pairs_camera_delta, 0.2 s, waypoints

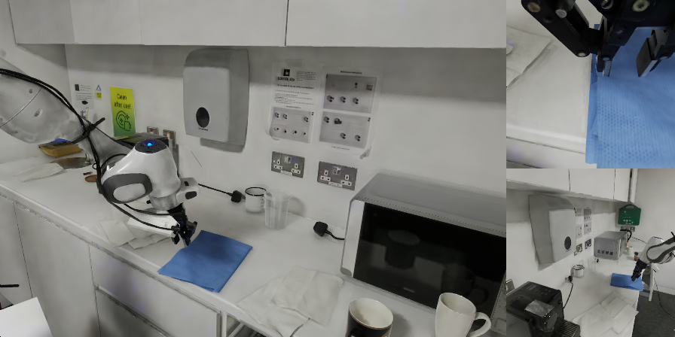R -214 217 963, 8 80 60, 93 15 -32, 32. Camera 583, 4 -95 -30

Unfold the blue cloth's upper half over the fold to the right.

position x=-9 y=+17 z=+25 rotation rx=-0.5 ry=+1.7 rz=+1.0 grip=+1
